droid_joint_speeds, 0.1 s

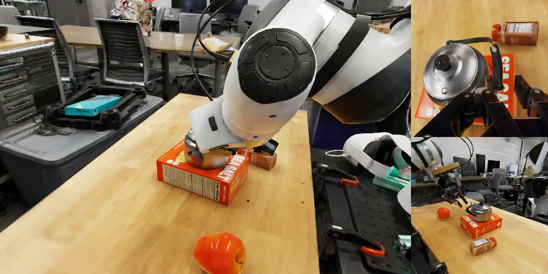R joints 40 9 -9 -140 -54 118 -9, 425 67 152, 19 -75 -64, -95 3 -32, 27. Camera 346 573 423, 26 -85 -46, -95 -31 4

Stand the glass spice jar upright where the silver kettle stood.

[-0.09, 0.02, -0.06, 0.13, 0.25, -0.10, -0.04, 0.68]
